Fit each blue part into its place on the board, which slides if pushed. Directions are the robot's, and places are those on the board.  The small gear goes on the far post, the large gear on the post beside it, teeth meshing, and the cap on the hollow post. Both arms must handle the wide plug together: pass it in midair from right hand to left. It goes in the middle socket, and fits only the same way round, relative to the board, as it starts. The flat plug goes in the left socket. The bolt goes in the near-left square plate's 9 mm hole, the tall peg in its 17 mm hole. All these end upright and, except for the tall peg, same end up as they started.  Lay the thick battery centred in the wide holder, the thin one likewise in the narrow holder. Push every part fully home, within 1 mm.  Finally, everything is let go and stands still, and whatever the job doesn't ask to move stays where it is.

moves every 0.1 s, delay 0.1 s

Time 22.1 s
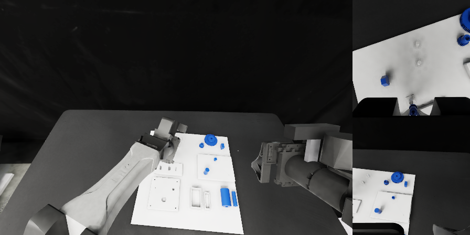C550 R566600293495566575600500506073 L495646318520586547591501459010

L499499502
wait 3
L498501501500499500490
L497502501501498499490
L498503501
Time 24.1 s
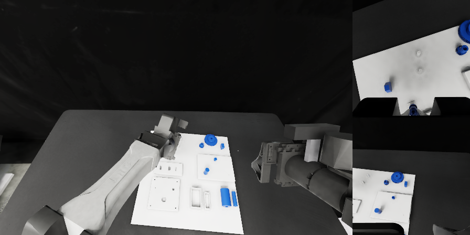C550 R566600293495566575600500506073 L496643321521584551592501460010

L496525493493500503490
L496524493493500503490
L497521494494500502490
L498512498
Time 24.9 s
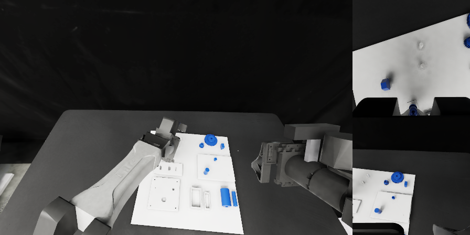C550 R566600293495566575600500506073 L495649320518587546592501461010

hold
L500501499498500501490
L500502499496500502490
L500504499496500502490
L500505499497501501490
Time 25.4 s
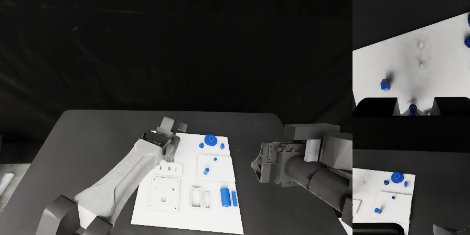C550 R566600293495566575600500506073 L495649320517588544592501461010

L500505499
L500505498
L500505499
L499505498
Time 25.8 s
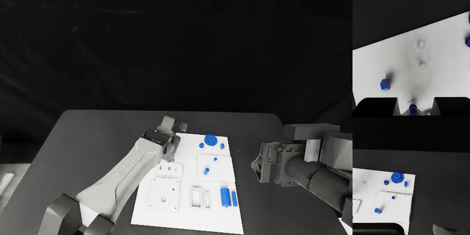C550 R566600293495566575600500506073 L495649320517589543592501460010

L500505498
L500505498
L500504498
L500504499
L500504499
L500504499
L500504499
L500504499
L499504499
L500502499499500501521
L500499500499500501521
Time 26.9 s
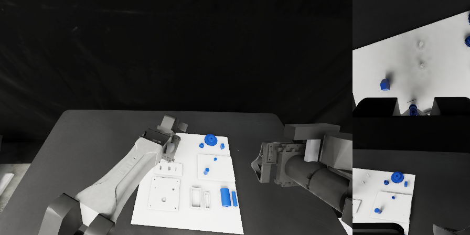C550 R566600293495566575600500506073 L495649320517589543592501460011

L500491501499500500519
L502472506504499498500
L503457506505500498500
L503448507506500497500
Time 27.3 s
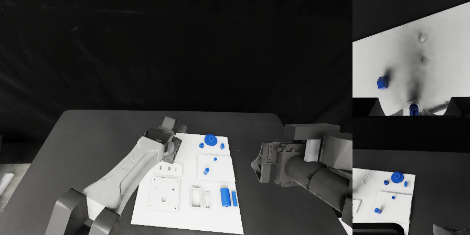C550 R566600293495566575600500506073 L494652319515591538592501460031

L498448517508494497500
L492453527511489496500
L491462525511488496500
L488474522509486497500
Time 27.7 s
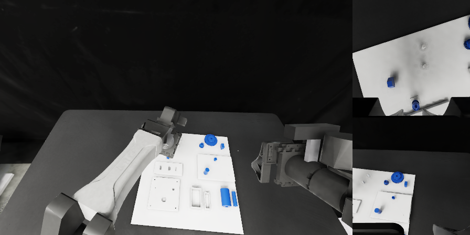C550 R566600293495566575600500506073 L493643322516590540593500463031

L489481520508486498500
L490480522508486498500
L492478521509487498500
L494478520509489498500
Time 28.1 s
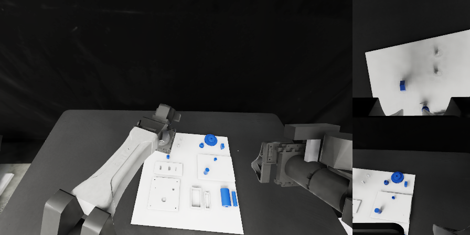C550 R566600293495566575600500506073 L490644325512590542596500473031

L496479518509491498500
L498481518509492498500
L498482516509493498500
L498482516508493499500
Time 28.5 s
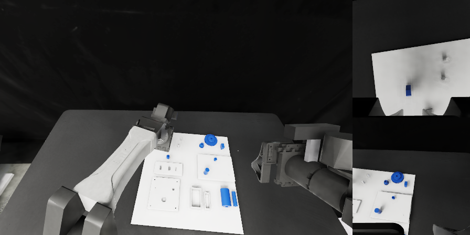C550 R566600293495566575600500506073 L488646328510589544598500478031

L497482514508494499500
L498481512507495499500
L498479511507495499500
L498478510507495499500
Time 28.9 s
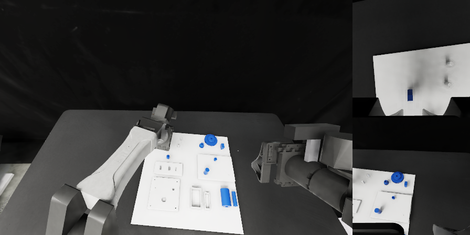C550 R566600293495566575600500506073 L488647329509589545598501480031

L499477510507496499500
L499477510507496499500
L499477510507496498500
L500478509507497498500
L500480507506498499500
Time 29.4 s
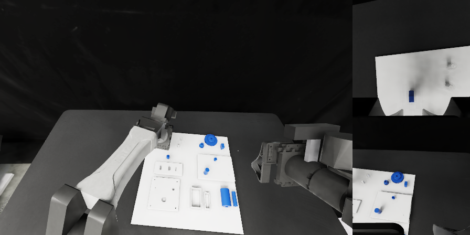C550 R566600293495566575600500506073 L488646330508588547598501482031

L500481504504499499500
L501482503504499499500
L501485501503500499500
L501489500
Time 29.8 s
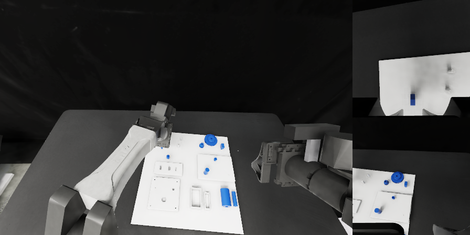C550 R566600293495566575600500506073 L488644332507587550599501484031

L501493499
L500498499
hold
L500501498
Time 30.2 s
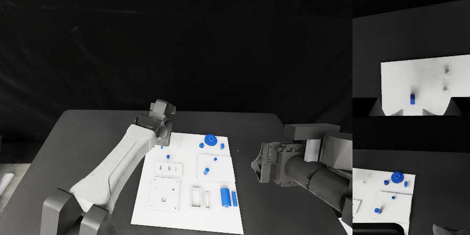C550 R566600293495566575600500506073 L488641332507586551599501484031

L500501498
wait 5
L500502499
L500502499
L500502499
L501508502
L501514504
L501515504
L501519505
L500524504
L500527504497500501500
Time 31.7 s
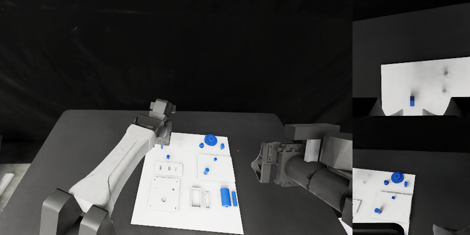C550 R566600293495566575600500506073 L488641333508584553599501484031

L499528502496499501500
L499531502496500501500
L500534504496500501500
L499538503495500501500
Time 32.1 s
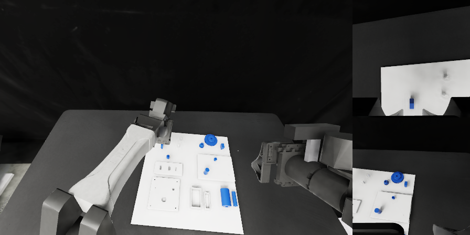C550 R566600293495566575600500506073 L489640335509583555599500484031

L499540501494500502500
L498538500494500502500
L498534500494500502500
L498532500495500501500
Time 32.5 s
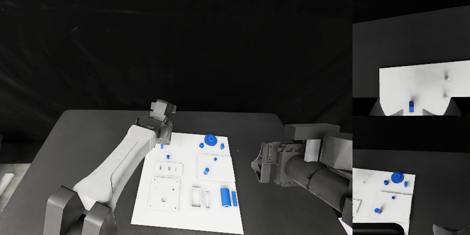C550 R566600293495566575600500506073 L489642335509584554599500484031

L498531500495500501500
L498531500495500501500
L498529498494500502500
L498519498496500501500
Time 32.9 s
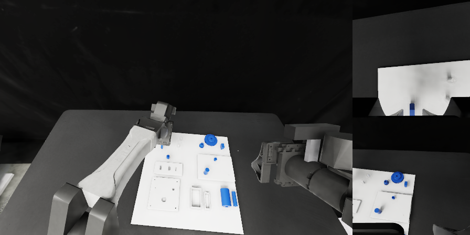C550 R566600293495566575600500506073 L488647335508585552599501484031

L500506500
L500496501
L500495501
L501495501
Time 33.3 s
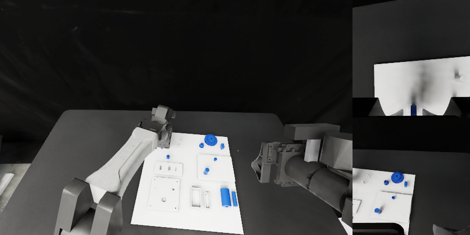C550 R566600293495566575600500506073 L488651335507586550599501485031

L501495501
L501495501
L501495501
L501495501
L501495501
L501495501
L500495501
L500495501501500500469
L501495501501500500469
L500496501501500500484
L500496501501500500493
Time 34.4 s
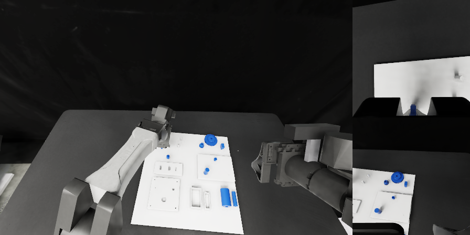C550 R566600293495566575600500506073 L488651335507586550599501484007

L500496501501500500493
L501496501501500500493
L501496501
L500496501
L501496501
L500497500
L500497500
L500498500
L501498500
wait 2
